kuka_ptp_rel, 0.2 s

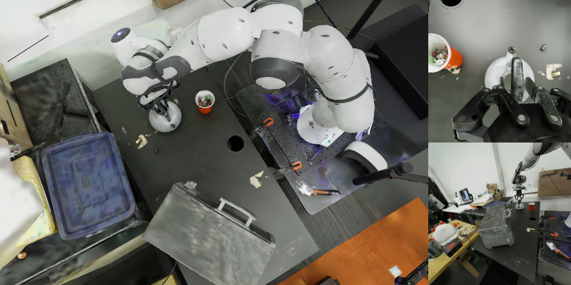R joints -32 38 -10 -95 22 116 30, 500 -354 123, -4 35 -94, 100 9 -1, 43. Camera 537 122 1187, -13 -23 -97, -87 50 0

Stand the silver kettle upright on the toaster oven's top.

PTP_REL {A1 -0.11, A2 0.02, A3 0.13, A4 0.00, A5 -0.08, A6 0.05, A7 0.03}
GRIP(43.5)
